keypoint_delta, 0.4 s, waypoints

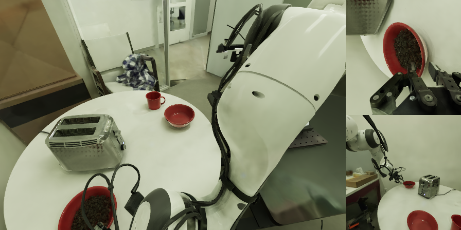R -189 519 92, -61 69 39, 58 72 -38, 31. Camera 584, 0 66 75, 100 0 0

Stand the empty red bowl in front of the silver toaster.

R532459501499502500506507496
